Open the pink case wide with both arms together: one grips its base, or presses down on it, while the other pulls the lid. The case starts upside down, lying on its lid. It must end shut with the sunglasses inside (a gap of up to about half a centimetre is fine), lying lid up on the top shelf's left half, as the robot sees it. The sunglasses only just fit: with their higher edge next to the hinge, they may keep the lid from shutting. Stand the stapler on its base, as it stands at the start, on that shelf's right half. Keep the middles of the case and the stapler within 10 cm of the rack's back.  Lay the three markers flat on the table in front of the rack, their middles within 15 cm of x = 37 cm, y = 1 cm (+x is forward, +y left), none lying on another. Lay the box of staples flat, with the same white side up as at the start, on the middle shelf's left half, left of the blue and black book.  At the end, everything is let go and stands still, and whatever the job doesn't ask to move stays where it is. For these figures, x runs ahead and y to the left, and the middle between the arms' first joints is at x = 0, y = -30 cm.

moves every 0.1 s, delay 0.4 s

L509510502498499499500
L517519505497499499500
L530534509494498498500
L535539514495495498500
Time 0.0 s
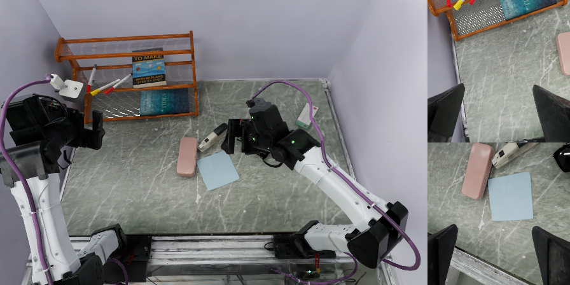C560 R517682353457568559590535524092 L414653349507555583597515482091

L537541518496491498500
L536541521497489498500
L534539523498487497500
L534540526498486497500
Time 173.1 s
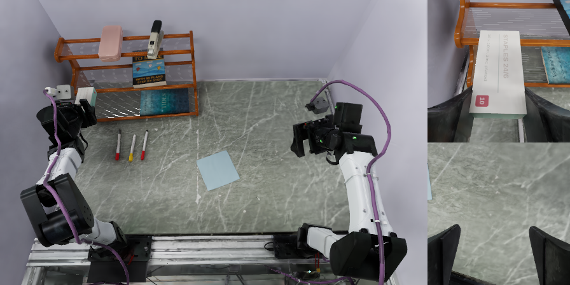C560 R574689359476574564595503532085 L387688394490521597599500510055

R502501502
hold
R499497501
R499497501
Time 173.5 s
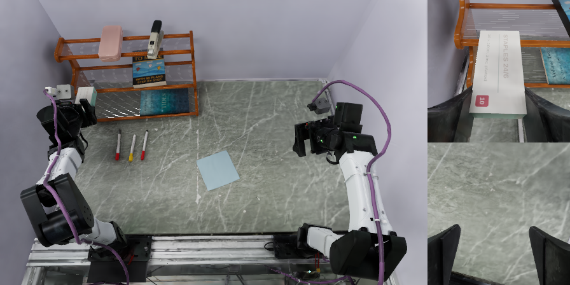C560 R576690359481575563596501528085 L387688394490520597599500510055

R499497501
R499497501
R499497501
R499497501
R500497501
R500497501
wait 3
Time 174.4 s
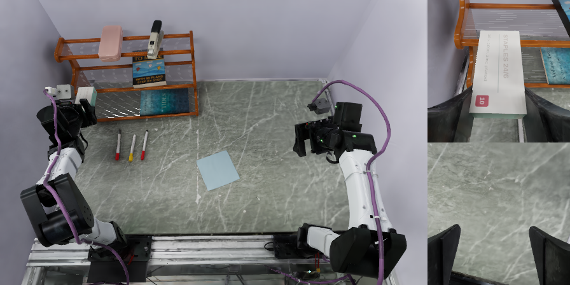C560 R577690359482576562596501528085 L387688394490520597599500510055

hold
L500502514
L498502529
L497504542
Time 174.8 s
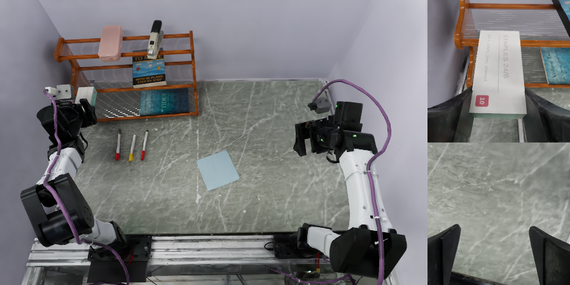C560 R577690359482576563596500528085 L387688394490520597599500510055

L495506546
L493505536499497500490
L491502535500496500490
L490500537500495500490
L491501533500496499490
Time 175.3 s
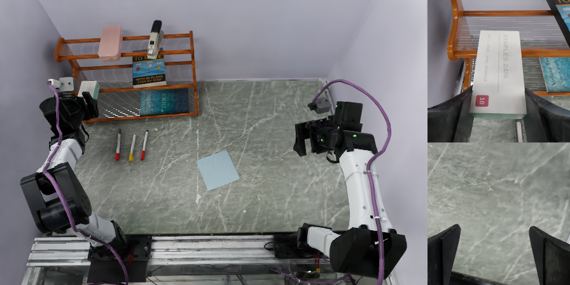C560 R577690359482576563596500528085 L388688405494521598600500506055

L492506535498496499490
L493510532497496498490
L493509526497496499490
L494510521497496499490
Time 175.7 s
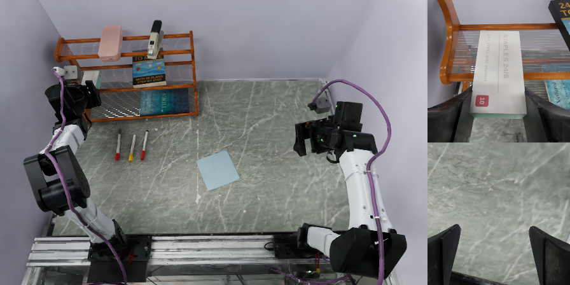C560 R577690359482576563596500528085 L386687418493519598600501507055

L494510516497496499490
L493508511498496499490
L494511510498496499490
L495515506498497499490
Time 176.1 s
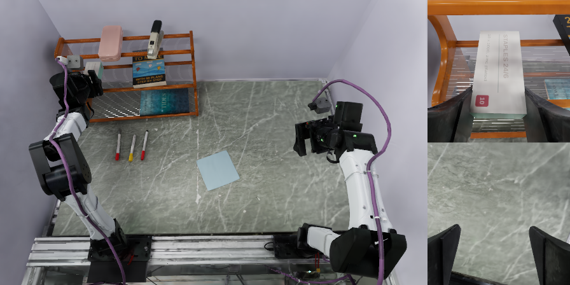C560 R577690359482576563596500528085 L386688427493519598600500507055

L495514506498497499490
L495513505499497499490
L496510504500497500490
L496507503501497500490
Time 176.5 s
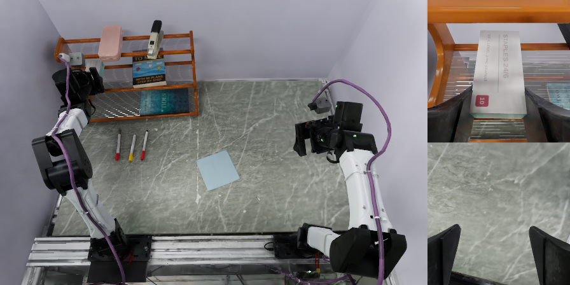C560 R577690359482576563596500528085 L385690431492520598600500508055

L496506503501497501490
L495503503502497501490
L495501502502497501490
L495499502502497501490
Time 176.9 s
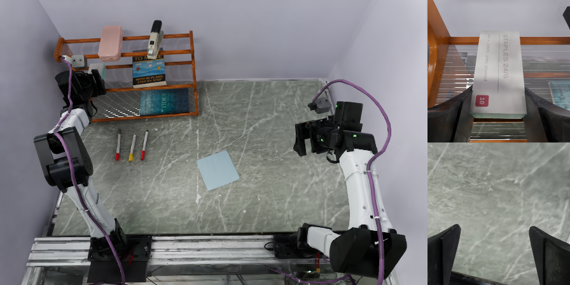C560 R577690359482576563596501528085 L385695432493523597600499508055

L495498502502497501490
L495498502502497501490
L495498502502497501523
L496498501502497501523
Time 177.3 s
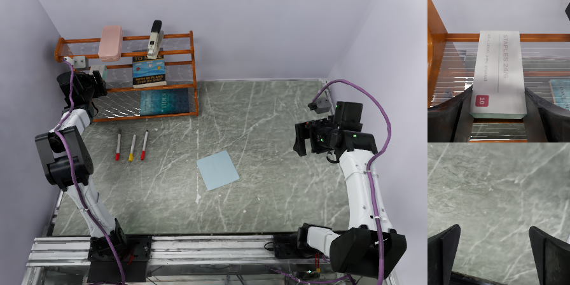C560 R577690359481576563596501528085 L385697433493524597600499508055

L497498501502498500522
L499507498
L501516495494500498500
L501518495493500498500
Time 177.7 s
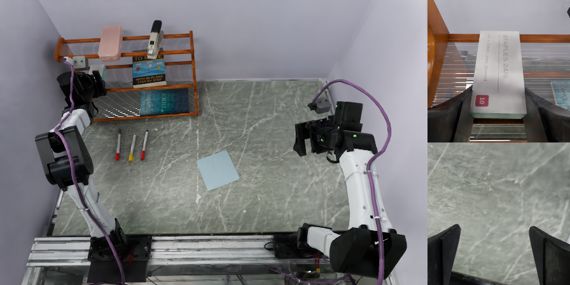C560 R577690359481576563596501528085 L384694434491520598600500509074

L502518495494500498500
L502515495494500498500
L501511496495500498500
L501509496496500499500
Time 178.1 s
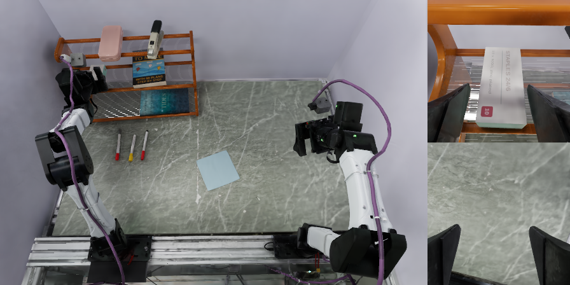C560 R577690359481576563596501528085 L384692435489516598599501510076

L501506497497500499500
L501504498
L501503498
L501503498
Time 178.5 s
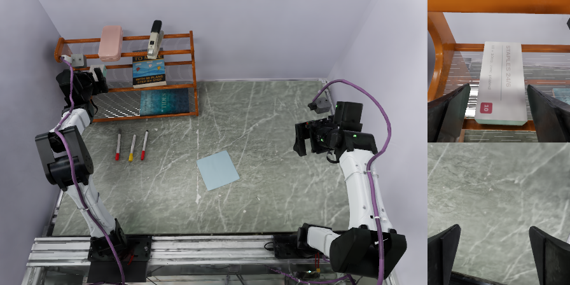C560 R577690359481576563596501528085 L384694434490520597599500511076

L501502498
L501502498
L501501498
hold
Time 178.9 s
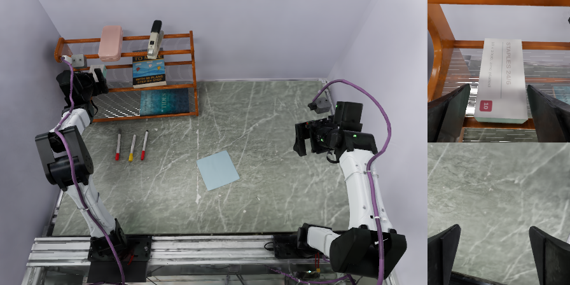C560 R577690359481576563596501528085 L384694434489521597599500511076

hold
hold
hold
L502499487
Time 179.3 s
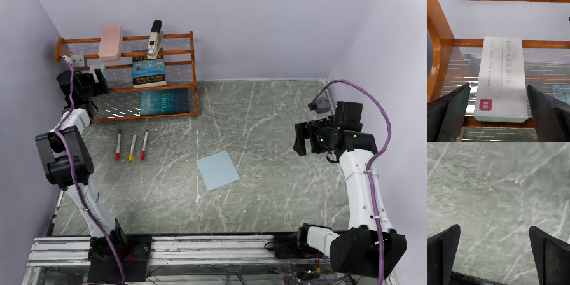C560 R577690359481576563596501528085 L384695433489521597599500511076

L503498475
L504495464
L503487462
L503487460503501501500
L500488460503501501500
L497486471504501501500
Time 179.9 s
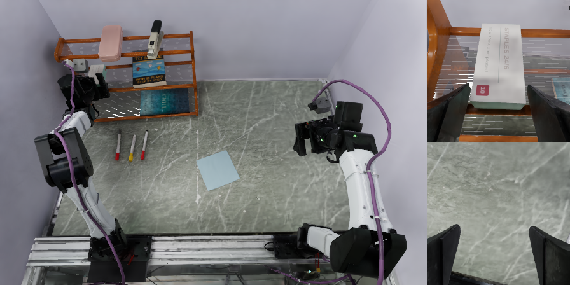C560 R577690359481576563596501528085 L386697427490524596599499511076

L497483476505501502500
L498483480505502502500
L499489479504502502500
L498489481504502502500
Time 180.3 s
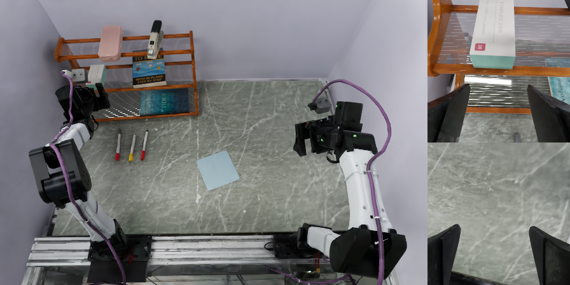C560 R577690359481576563596501528085 L388697414490527596599498511076

L498489487504501502500
L498490490504502502500
L498491492504501502500
L497492491503501502500
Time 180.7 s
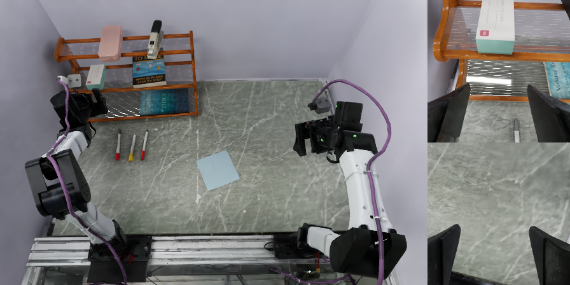C560 R577690359481576563596501528085 L388694408490525596599498511076

L497491491503501502500
L496490492504501502500
L497492492503501502500
L497495494503502502500
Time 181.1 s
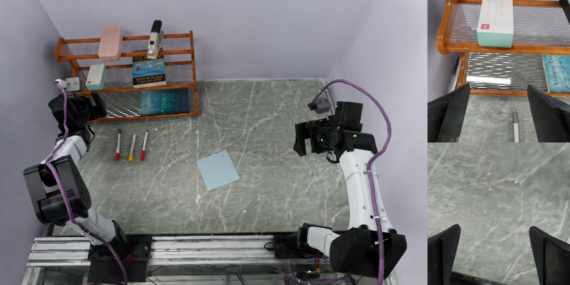C560 R577690359481576563596501528085 L389694404490525596599498511076

L497495497503502502500
L496495499503502502500
L496494500503501502500
L497493501503501503500
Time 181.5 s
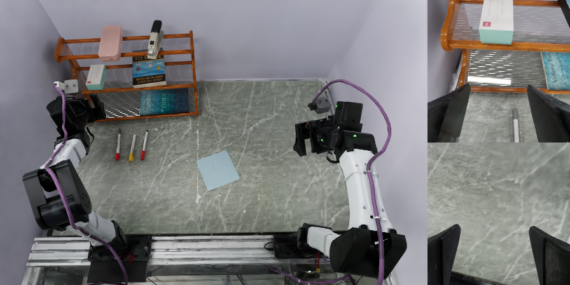C560 R577690359481576563596501528085 L389693401490524596599498511076

L497493501503501503500
L497494501503501502500
L497495501
L498497500
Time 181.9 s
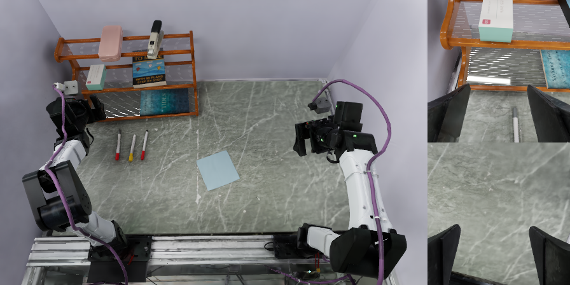C560 R577690359481576563596501528085 L389693401490524596599498511076

hold
hold
hold
hold
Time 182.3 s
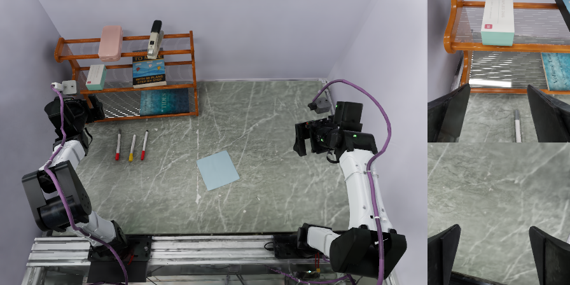C560 R577690359481576563596501528085 L388691401490522597599499510076

hold
hold
hold
hold
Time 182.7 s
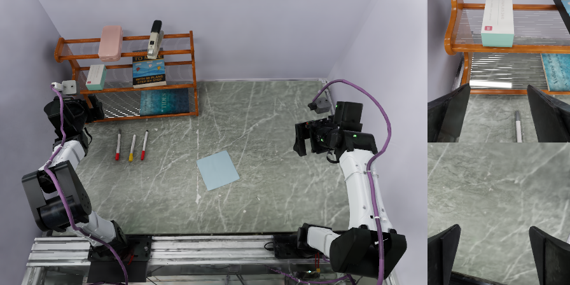C560 R577690359481576563596501528085 L388691401491521597600499510076

hold
hold
hold
hold
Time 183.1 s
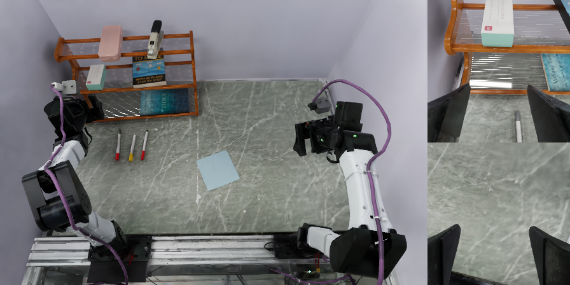C560 R577690359481576563596501528085 L388691401491521597600499510076

hold
hold
hold
hold
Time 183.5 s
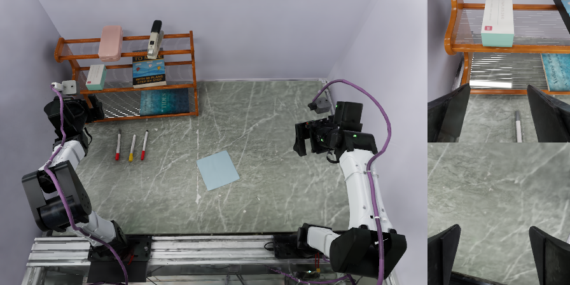C560 R577690359481576563596501528085 L388691401491521597600499510076

done
